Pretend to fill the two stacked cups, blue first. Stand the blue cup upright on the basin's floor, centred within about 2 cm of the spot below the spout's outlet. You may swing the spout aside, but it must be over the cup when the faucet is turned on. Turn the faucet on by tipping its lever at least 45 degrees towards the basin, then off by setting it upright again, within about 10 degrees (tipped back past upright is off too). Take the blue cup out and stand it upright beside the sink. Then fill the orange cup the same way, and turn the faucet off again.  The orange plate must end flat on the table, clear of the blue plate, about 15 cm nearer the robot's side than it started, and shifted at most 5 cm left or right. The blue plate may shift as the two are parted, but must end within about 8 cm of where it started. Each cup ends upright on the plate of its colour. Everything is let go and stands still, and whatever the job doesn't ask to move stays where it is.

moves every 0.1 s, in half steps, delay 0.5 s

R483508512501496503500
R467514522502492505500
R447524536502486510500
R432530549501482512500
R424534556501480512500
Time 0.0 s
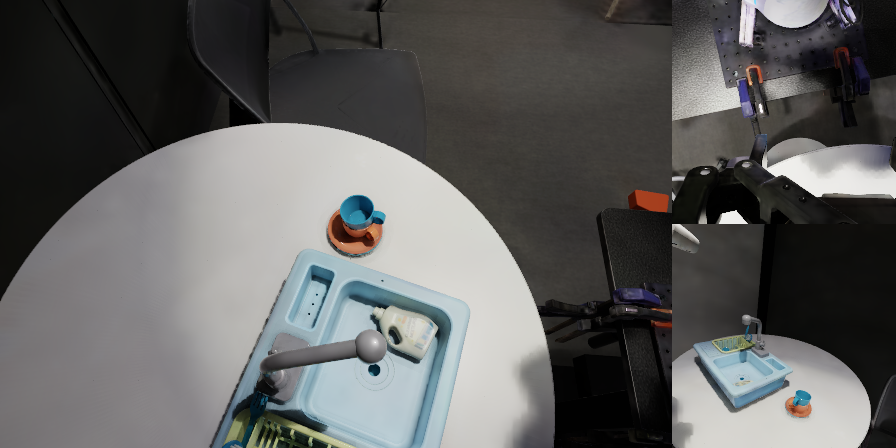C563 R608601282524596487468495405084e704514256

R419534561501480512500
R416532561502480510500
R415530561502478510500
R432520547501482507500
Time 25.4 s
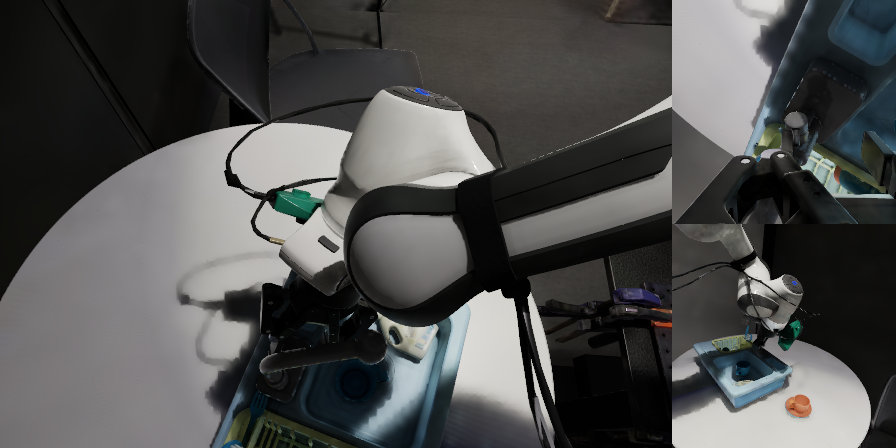C563 R488644276465582454592538497050e608529282

R513506502
R513506502
R513506502
R511504501
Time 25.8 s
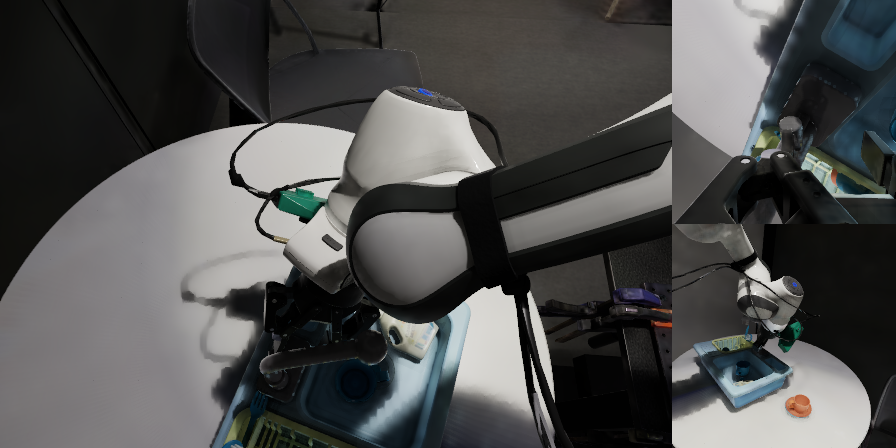C563 R489644276465582454592538497050e609529282

R509502500
R505500498
R503498499
R499496497
R499496497
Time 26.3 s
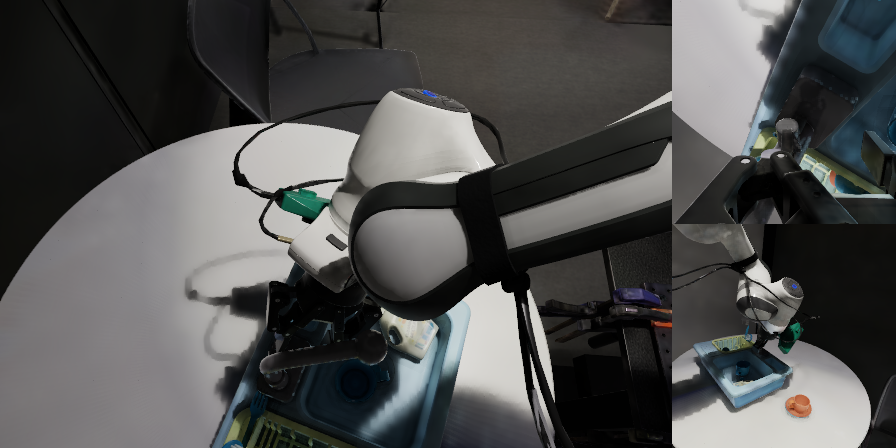C563 R489645277464581454592539497050e609529283

R496496498
R496496498
R496496500
R496498500
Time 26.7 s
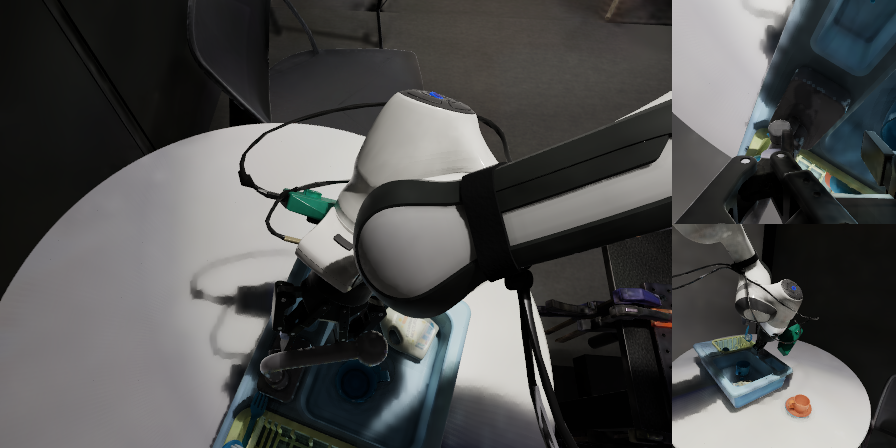C563 R490646277464581454592540497050e609529283

R497498501
hold
hold
R490494502
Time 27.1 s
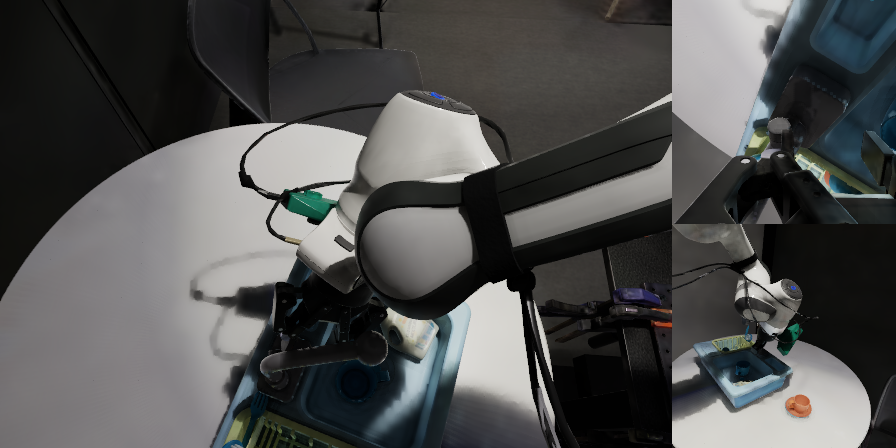C563 R491645276464581454592540497050e609528283

R482490505
R475488506
R471486506
R468494502
R467504499
R469514500
R470522498
R470524498
R469526496
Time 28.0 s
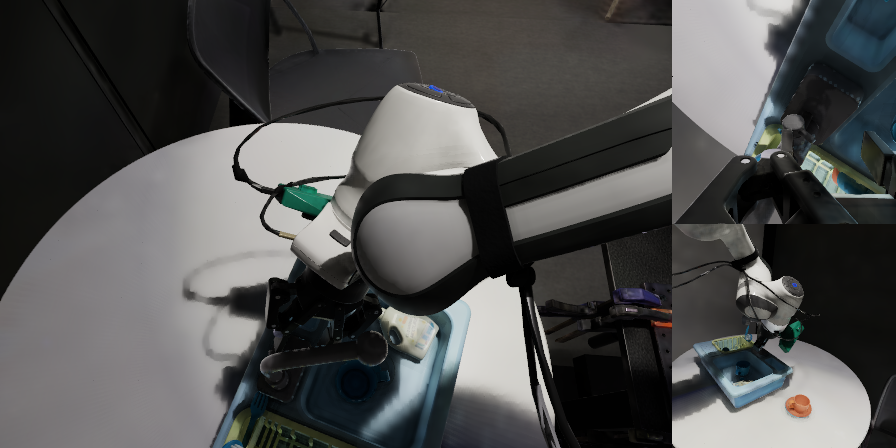C563 R488643277462580454591541497050e609528283

R469524496
R474522498
R480518499
R485516499
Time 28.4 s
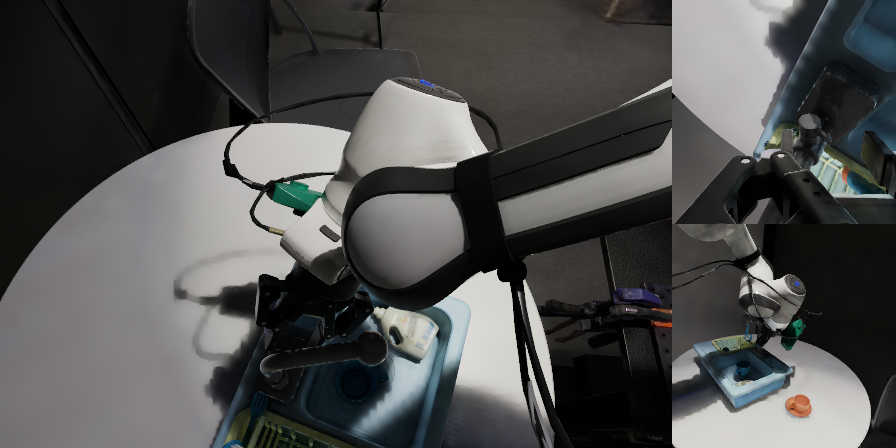C563 R485642277461580454591542497050e608529283

R488516501501500494500
R489516499501500494500
R491516500501500494500
R491514500
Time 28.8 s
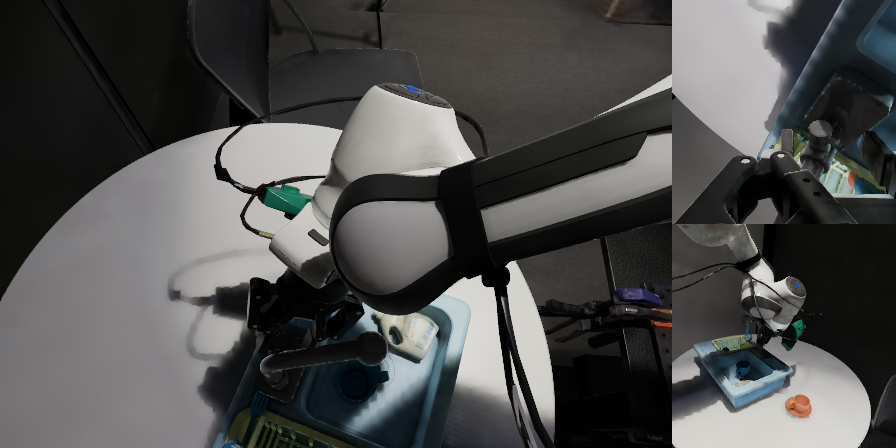C563 R483643277461580453591542497050e607531283

R493512501
R495506502
hold
hold
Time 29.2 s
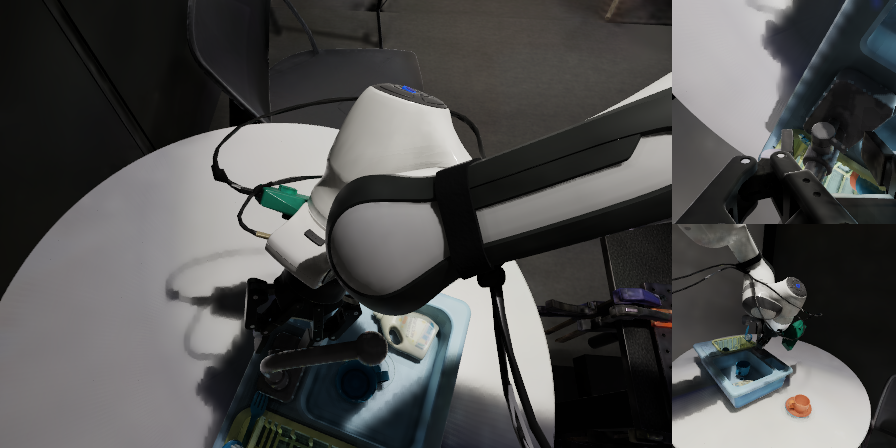C563 R482643276462580453591541497050e606532283

R502496501
R504498500
R504498500
R504498500
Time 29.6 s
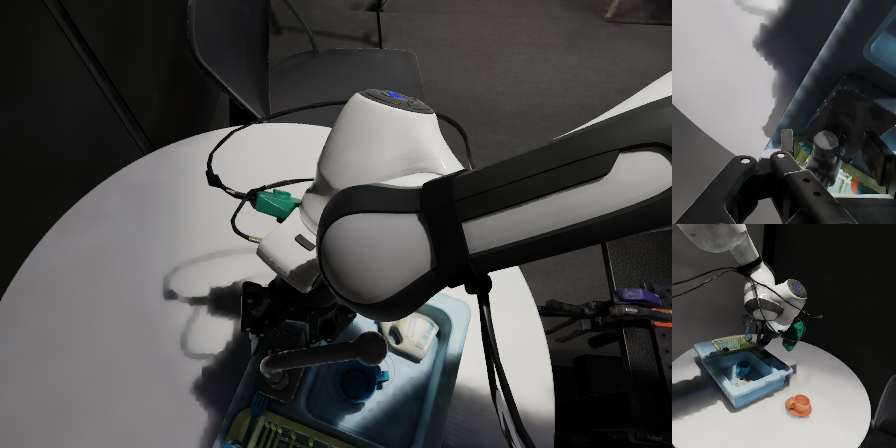C563 R481645276464581454592540497050e604534283

R504498500
R504498500
R504498500
R504498500
R503496499
R504492497
R501490498
R499488497
R496486498
R495484497
R492482498
R489482499
R487480498
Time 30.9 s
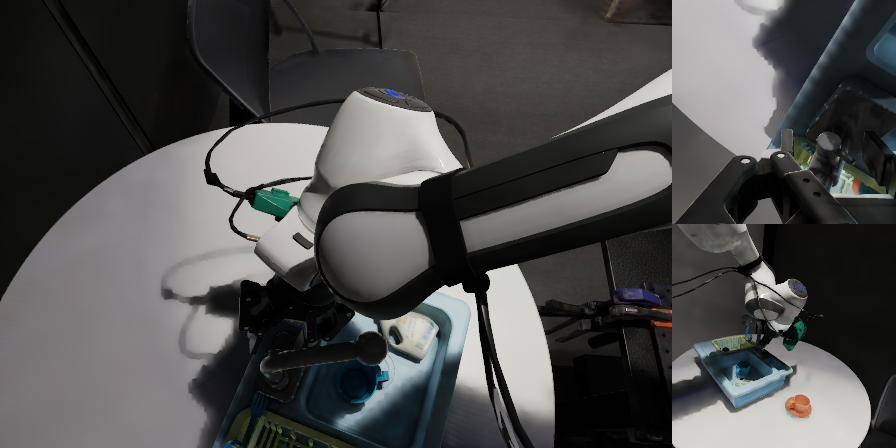C563 R481645277463581454592540497050e604534283

R486482497
R485482499
R481480497
R479480498
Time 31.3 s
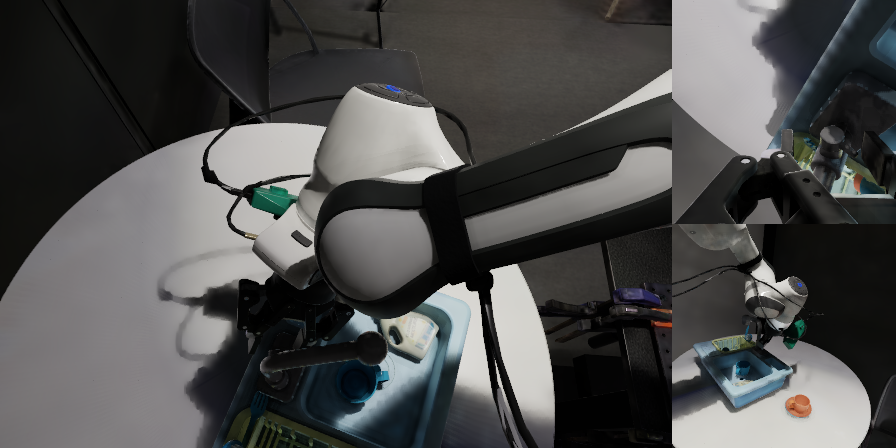C563 R480643276464581454592540497050e605534283

R476480499
R474482498
R472484498
R476490499
